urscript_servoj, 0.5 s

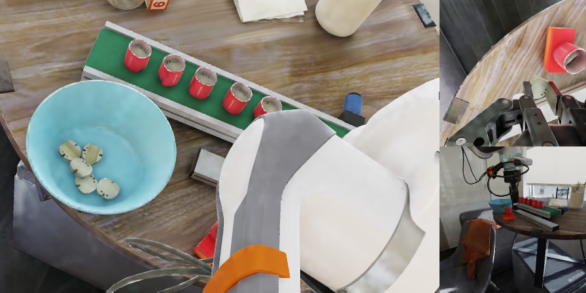R joints -5 1 -29 -113 4 117 14, 489 -309 79, 6 2 -100, 74 67 6, 24. Camera 298 0 711, 40 -34 -85, -14 -94 31
servoj([-0.0839, 0.0090, -0.5035, -1.9643, 0.0618, 2.0472, 0.2434])
rq_move(186)

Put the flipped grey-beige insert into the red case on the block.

servoj([-0.0484, -0.0016, -0.4646, -1.9003, 0.0339, 1.9194, 0.5505])
rq_move(255)
